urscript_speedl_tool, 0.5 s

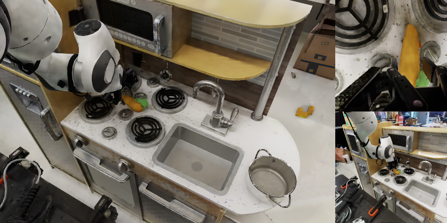R -147 713 681, 14 96 23, 59 -26 76, 42. Camera 832, 0 76 65, 100 0 0

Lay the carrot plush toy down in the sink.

speedl(in_tool([0.001, 0.003, 0.039, 0.01, 0.00, 0.01]), a=5)
rq_move(131)
